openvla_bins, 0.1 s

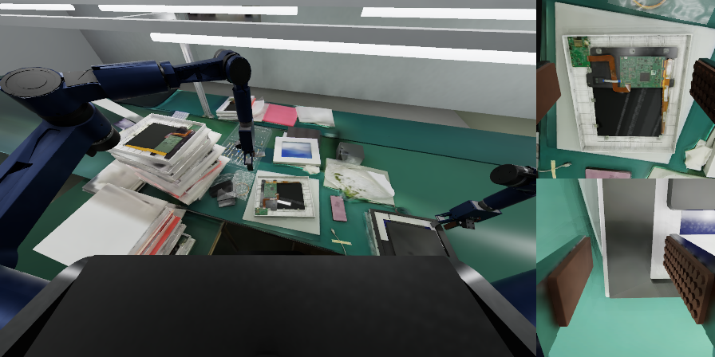R 783 214 681, 0 63 78, -98 -16 13, 45. L -70 -66 633, 1 63 78, 2 -78 62, 74. Base. Camera 721, -1 -63 -78

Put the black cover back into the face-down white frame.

128 129 129 128 128 128 159 128 128 128 128 128 128 254 128 128 128
